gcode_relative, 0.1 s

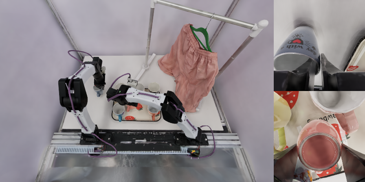R 243 81 96, 57 -20 -80, -31 -95 2, 76. L 356 304 74, 14 4 -99, 6 -100 -4, 9. Camera -112 16 856, 49 3 -87, 1 -100 -3

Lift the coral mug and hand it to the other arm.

T1 G91 G1 X0.0 Y0.0 Z0.0 A0.0 B0.0 C0.0 S34.5
T2 G91 G1 X0.0 Y0.0 Z0.0 A0.0 B-0.1 C-0.1 S0.0
